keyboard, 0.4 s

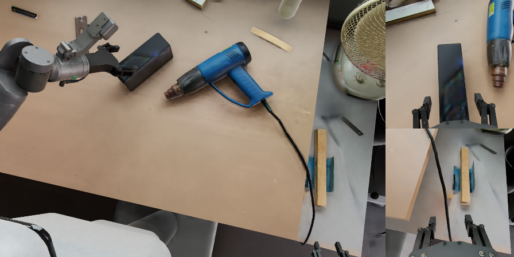R 318 846 -149, 0 62 79, 100 0 0, 48. L -220 725 347, 50 75 43, 66 0 -76, 72. Camera 857, -5 98 21, 100 5 0

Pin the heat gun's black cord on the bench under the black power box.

R> a2 f54 s12 i3 e1 l2 x1 L> d12 f18 w12
